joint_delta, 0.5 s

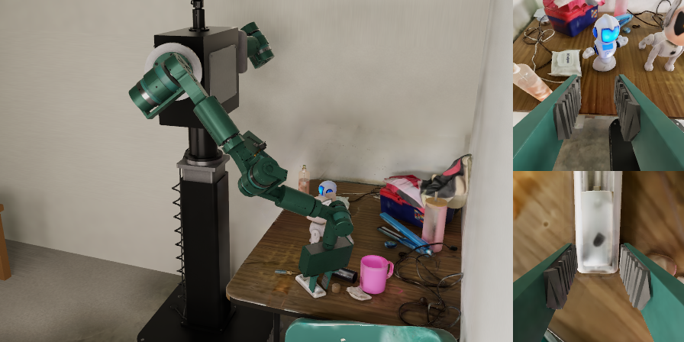R joints -52 73 44 -39 59 70 -111, 448 -238 31, -18 19 -97, 73 68 0, 38. L joints 144 96 -53 -99 108 47 -102, 147 304 214, 82 0 -57, 0 -100 0, 30. Torso joints 30. Base. Camera 692 -1681 936, -28 90 -34, 96 29 0

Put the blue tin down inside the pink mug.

R500484495450499522530499 L500500500500500500500499 B500500500
